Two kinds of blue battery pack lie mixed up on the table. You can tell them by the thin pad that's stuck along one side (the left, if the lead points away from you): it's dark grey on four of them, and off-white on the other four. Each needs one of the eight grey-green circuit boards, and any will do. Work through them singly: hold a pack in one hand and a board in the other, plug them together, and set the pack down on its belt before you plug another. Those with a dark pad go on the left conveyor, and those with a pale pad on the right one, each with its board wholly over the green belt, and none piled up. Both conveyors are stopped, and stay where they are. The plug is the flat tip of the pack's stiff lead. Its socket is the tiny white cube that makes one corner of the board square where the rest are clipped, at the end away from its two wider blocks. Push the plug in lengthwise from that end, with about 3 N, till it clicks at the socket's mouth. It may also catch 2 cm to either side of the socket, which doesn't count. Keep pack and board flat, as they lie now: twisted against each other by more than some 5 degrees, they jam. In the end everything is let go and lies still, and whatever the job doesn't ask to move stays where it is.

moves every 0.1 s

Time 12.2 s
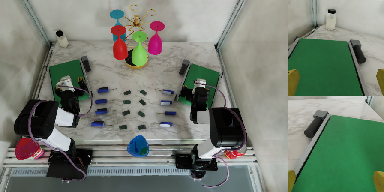C561 R574714395514535593599505484093 L403703389471513595594483531093

R495498497499498500460 L503501500498503501460
R489497495499496500460 L506501501496506503460
R481493490498492499468 L510502501493512505465
R473488487498489499488 L513499501492516508486
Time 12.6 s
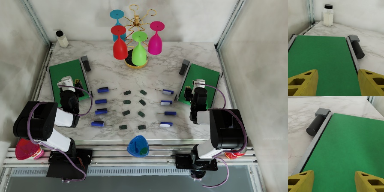C561 R572714394513537592599504485048 L404705389474517595595485528048

R466487484497486498493 L516499502490520510493
R464490482495484498500 L521502503488523511500
R463495480493483498500 L523503505487525511500
R464497478492483498500 L524501506487526511500
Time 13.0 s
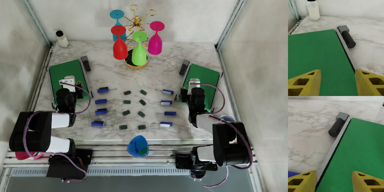C561 R562708390501537593600504498042 L408706389489526596599494512041

R463499479492483497500 L524500505487526511500
R463500480493483497500 L524500503487526512500
R464501481494484497500 L523501502487527512500
R465500482495484498500 L521502501488527511500
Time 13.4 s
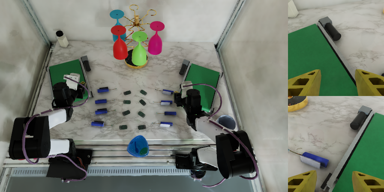C561 R550709383485544588599502515042 L414707392510541591599505487041

R466499483496484498500 L520501500488526511500
R466499484496484498500 L520501499488527511500
R465500484496483498500 L520501499488527511500
R465499485497483499500 L519504498487526510500
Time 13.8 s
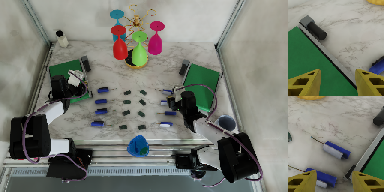C561 R540712377473550582595502530042 L419707394525552582593512464041

R465496486498483499500 L519508496486526510500
R464494486499483500500 L518509494485526510500
R463493487499483500500 L518508494486526510500
R463492488499483500500 L518507493486527510500
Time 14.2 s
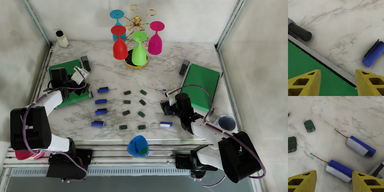C561 R530715371462554575590502544042 L423709395535566567581514443041

R463492488499483500500 L519508492485527509500
R463493488498483500500 L519507491485527509500
R463497487497483499500 L520507489485527508500
R463499487496484499500 L522507487485528508500
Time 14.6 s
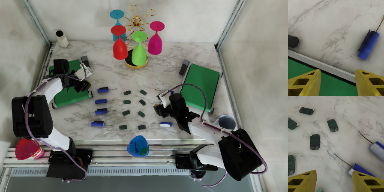C561 R519715366451557566582503557042 L426711397540577549565514426041

R463499486497483499500 L521507486484527508500
R463499486497483499500 L521507486483527508500
R462502485497484500500 L520507485483526508500
R463505486497485500500 L518509484484525508500
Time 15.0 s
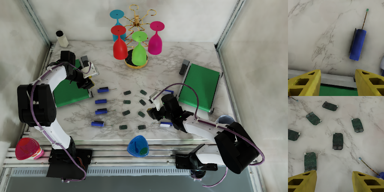C561 R510718360444561555573505569042 L432712399543585530545508411041

R471503490498488501500 L513508483486519507500
R478500495501492502500 L513511483488515505500
R480496500503494503500 L513513484490512504500
R480495501504495503500 L513514488491510503500
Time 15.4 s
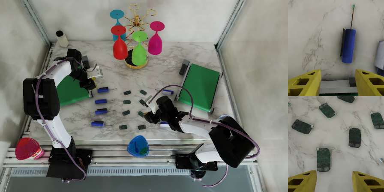C561 R506722357441564549568506573042 L436715397541589518533504406041

R482496502503496503500 L512512491492508503500
R485495503503496504500 L510509493494507502500
R486494504504497504500 L509506493495506502500
R486494503503497504500 L509506493495506502500
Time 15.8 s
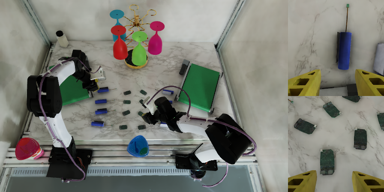C561 R503724356440564548566506575042 L439720396540591512528501404041

R486495502503497503500 L509506494494506502500
R487497501502497503500 L510506494494506501500
R488496501502498503500 L508505494495505501500
R490494502502498503500 L505503492495504501500
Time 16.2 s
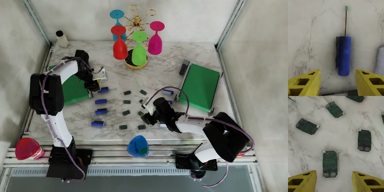C561 R502725356439564547565506576042 L441721397539592510526500403041

R491493502503498503500 L504501492495504500500
R491493503503498503500 L503500493496503500500
R491494503502498503500 L503500493496503500500
R492494502502499502500 L503500492496503500500
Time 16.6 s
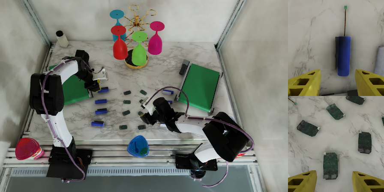C561 R501725356439563547565506576042 L441721397539592509525499403041

R493495502 L503500493496503500500
R494494502 L503500494497502500500
R496495503 L502500496
R497496503 L501500497
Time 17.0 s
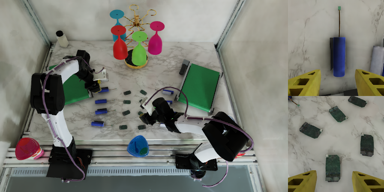C561 R500724356438562547564506577042 L442722395538592506523497403041

R498497502
R499498502
hold
hold
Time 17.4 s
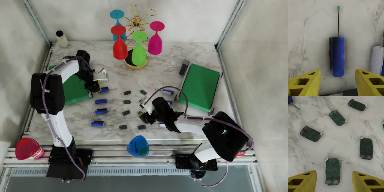C561 R499723356437561548564506577042 L442722395538592505523496403041

hold
R501502499
R501501499
R501501499
R501501499
R502501500
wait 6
R497505501501498501500 L501506504
R493508502503495503500 L502512507502501499500
R493514502503495503500 L503519507
R494517500503495503500 L503525505
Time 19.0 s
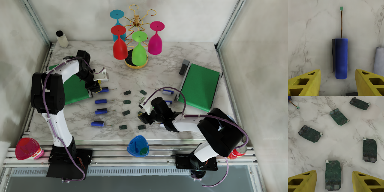C561 R498725357437561547563506577042 L442723396539592507522498403041

R498519497502496502500 L502527501
R501521494500496501500 L501526500
R505521491498497498500 L501523500499501500500
R508521488496497497500 L500521500
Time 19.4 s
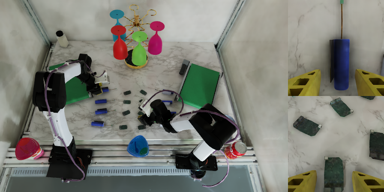C561 R498732357437562546562506578042 L443729396539592506522497403041

R511521486495497496500 L500522496497501500500
R512524484494497495500 L499523491495501501500
R515529482492497493500 L498524488493501501500
R519535479491498491500 L498525487493501501500
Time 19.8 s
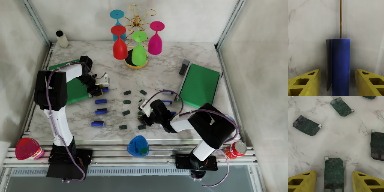C561 R497732357436562546562506578042 L443733395539592504522495403041

R520535478490498491460 L498522489494501501460
R520535477490498490460 L498522489494501501460
R516523483493498493479 L498516489495501501480
R509511489497498497478 L498510492496501501479
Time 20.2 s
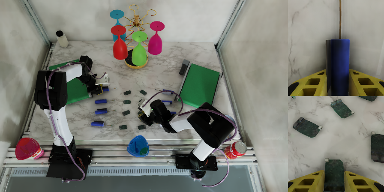C561 R497732357435561546562506578023 L443733396539592505522496403022

R507499491498496498478 L499493495498501501479
R505487493500495499490 L499477498500501500490
R505473493500495499490 L499456498500503500490
R503460495500495500490 L500436499501505500490
R500462499500495501490 L504442500503509500490
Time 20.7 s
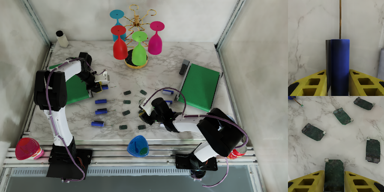C561 R497723356434560545560506580023 L443725397539592503520495402022

R500472501499495500490 L508459493502512500490
R502486500497495498490 L514482482499517500490
R503490501497494497490 L519493478498522500490
R501489506498492499490 L522494481499525499490
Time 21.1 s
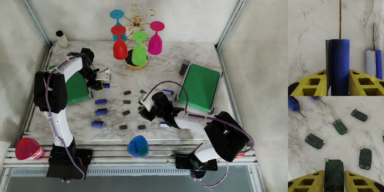C561 R497718358434561543558506581023 L448719393539592498504496400022

R499488510500490501490 L523495483500527499490
R498493511500489501490 L524498484499528499490
R495500510499488500490 L524502481498529499490
R493504505498490499490 L522502481497523499490
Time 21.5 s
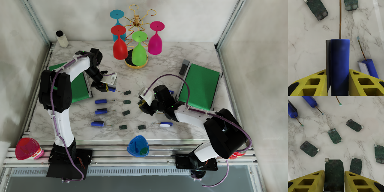C561 R497714363431560541554506584023 L456719390538592490480498402022

R493503501498492500490 L519500483498517499490
R494501499499494500490 L516499486498511499490
R495501499499495500490 L513498489498507499490
R495502499499496500490 L510498491497505500490
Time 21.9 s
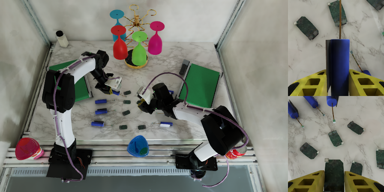C561 R495715364430561538551506586023 L463719386536592485465498406022

R495502499499496501490 L508499492497504500490
R495502498499496501490 L507499492497503500490
R495501499499496501490 L508499492497503500490
R494499499500496501490 L508499492497503500490
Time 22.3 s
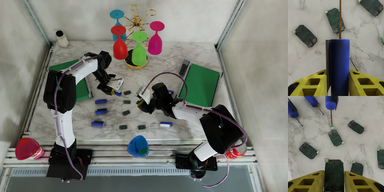C561 R495716365430561537551506586023 L466719384536592483462498408022

R494499500500496501490 L506499493497503500490
R495499499500496501490 L503499495497502500490
R496500499500497501490 L501499497
R497500498499496501490 L500499497
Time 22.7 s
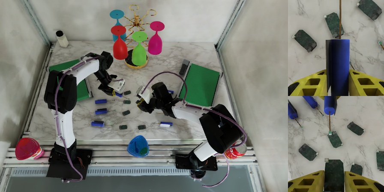C561 R494715365430561537551506586023 L467720383535592483461498408022

R497500498500497501490 L500499497
R497500498500497501490 L500499497
R497501497500497500490 L500499498
R498500499
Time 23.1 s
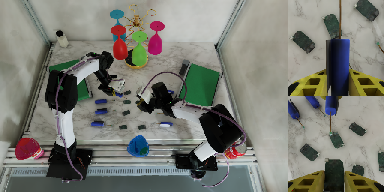C561 R494715365429561536550506587023 L467719383535592481460496408022

hold
hold
hold
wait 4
L501500500
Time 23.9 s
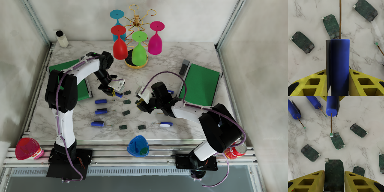C561 R493715365429561535548506587023 L467719382535591480460495409022

L502500499
L505500497499500501490
L507499495498500501490
L509499494497500501490
L508499493496500502490
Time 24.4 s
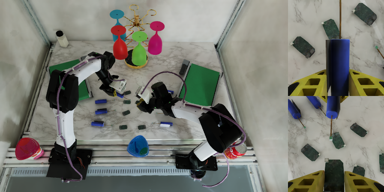C561 R493715365429561535548506587023 L469719382535591479458495409022

L506499494496499502490
L503500495496498502490
L501500496497497501490
L499500497497497501490
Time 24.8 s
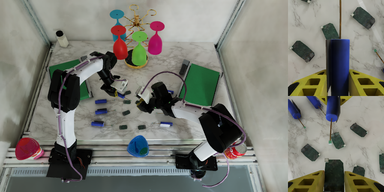C561 R493715365429561535548506587023 L471719381534591477457493410022

L499500497498497501490
L499500497498497501490
L500500498
hold
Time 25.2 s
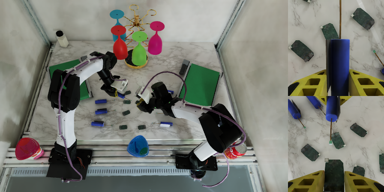C561 R493715365429561535548506587023 L471719381534591477459492409022

hold
hold
hold
L504500496500502500490
L508501493500504500490
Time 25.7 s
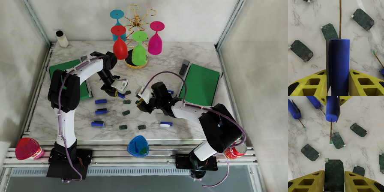C561 R493715365429561535548506587023 L471719381534591476460491409022

L510500492500505500490
L510500492500505500490
R498497501501500502490 L509500492498501499490
R496494503502499503490 L511499492497498497490
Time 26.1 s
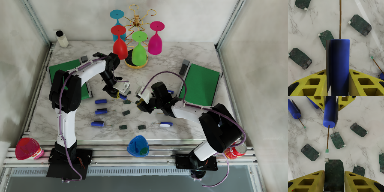C561 R493715365429561535548506587023 L473719379532591475457491410022

R491486506505499505490 L517497489495499494490
R487481509507498507490 L522495486494500492490
R484476511508498509490 L526494484494501490490
R483475511509497509490 L527494483494502490490
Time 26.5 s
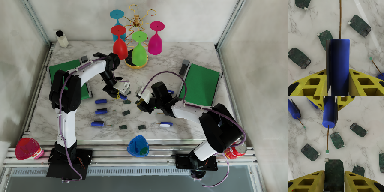C561 R494715365429561535548506587023 L473719378532591475459489410022

R481471513510497510490 L530493482494503488490
R479468514511497511490 L532492481493503487490
R477466515512497512490 L534491479493503486490
R476464516513496513490 L536491478493503486490
R474462517513496513490 L538490477492504485490
R472459518514496514490 L540490476492504484490
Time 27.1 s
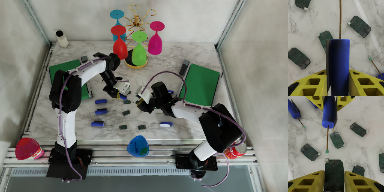C561 R494715365429561535549506587023 L473719378532591475459489409022

R471457519515496515490 L541489475492504483490
R472457519515496515490 L541489475492504483490
R472457518515496515490 L541489475492505483490
R472456518515496515490 L541488476492505482490
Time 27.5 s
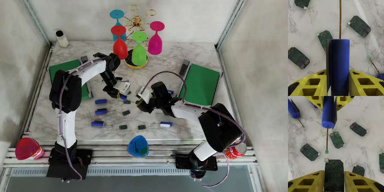C561 R493716365429561535549507587023 L473719378532591475460488409022

R472456518515496515490 L541488476492505482490
R472456518515496515490 L541488476492505482490
R472456518515496515490 L541488476492505482490
R472456518515496515490 L541488476492505482490
R472456518515496515490 L541488476492505482490
R477464515512496512490 L534491481494505485490
R482471512510497510490 L528493485496504487490
R486476509508498508490 L523494487497504489490
R486478509508498508490 L522495488497504489490
R489482507506498507490 L519496490498503491490
R491485506505498506490 L517497491498503492490
R492487505505499505490 L515497493499503493490
R494489504504499504490 L513498494499503493490
R495491503503499503490 L511498495500502494490
R497493502502499503490 L509499496500502495490
R498495501502499502490 L507500497500502496490
R498495501 L507499498500502496490
R497495500 L507499498500502496490
R498495501 L507499497500502496490
R498495501 L507499498501502496490
R498495501 L507499498500502496490
R497495500 L507499498500502496490
R497495500 L507499498500502496490
R497496500 L506499498500502496490
R498496501 L506499497500501496490
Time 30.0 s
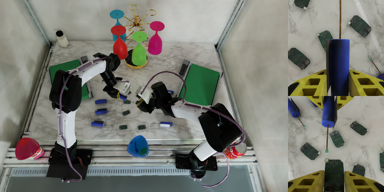C561 R494716365429562535549507587023 L473720378532591475459489409022

R498495501 L505499497500501497490
R497495501 L505498498
R497494501502499503490 L504497498
R497494501502500503490 L504497498
R493489504504499504490 L509495495499501496490
R489483506506498506490 L514493492498501494490
R485477510508498509490 L520492489496502492490
R482472512510498510490 L524490486496502490490
R481470513511497511490 L526490485495503489490
R478466515512497512490 L528489484495503488490
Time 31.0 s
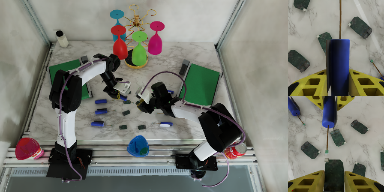C561 R494716364430562534549507587023 L474720378533591474459490410022

R476463516513497513490 L531488482494503487490
R475461517514497514490 L533487481494503487490
R473459518514497515490 L534486480493504486490
R472456519515496515490 L536485479493504485490
R470454520516496516490 L538485478492504484490
R469452521517496517490 L540484476492504484490
R469452521517496517490 L539484477492504484490
R469452521517496517490 L539485477492504484490
R469452521517496517490 L539484477492504484490
R469452521517496517490 L539484477492504484490
R469452521517496517490 L539484477492504484490
R469452521517496517490 L539484477492504484490
R469452521517496517490 L539485477492504484490
R469452521517496517490 L539485477492504484490
R477464516513497513490 L528488484494503488490
R484474511509498509490 L518491489496501492490
R490483507506499506490 L511494493497500495490
R490484507506499506490 L511494494498501495490
R486477510508498509490 L517492490496501493490
R482472512510498510490 L522491487495502491490
R481470513511498511490 L524490486495502490490
R478466515512497512490 L527489484494502489490
R477463516513497513490 L529489482494503488490
R475461517514497514490 L531488481493503487490
R473459518514497515490 L533487480493503486490
R472456519515496515490 L535487479492503486490
R470454520516496516490 L537486478492503485490
R469452521517496517490 L538486477492504484490
R469452521516496517490 L538486477492504484490
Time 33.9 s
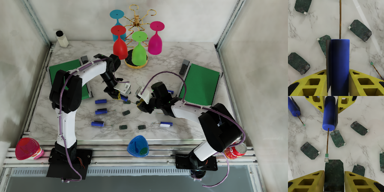C561 R494716365429562534548506588023 L475720377534590474459490410022

R470453520515497517490 L536486478492504485490
R470453520515497517490 L536486478492504485490
R470453520515497517490 L536486478492504485490
R470453520515497517490 L536486478492504485490
R470453520515497517490 L536486478492504485490
R470453520515497517490 L536486478492504485490
R470453520515497517490 L536486478492504485490
R478465515511498513490 L525489484494502489490
R486477510507499509490 L514493491497501494490
R489482508506499507490 L511494493498501495490
R497493503502500503490 L501497499500500499490
R504504497498502500490 L491500505502499503490
R504504498498502500518 L492500504502499503490
R503503497498501500518 L493499504501499503490
R503503497498501500516 L493499504501499503490
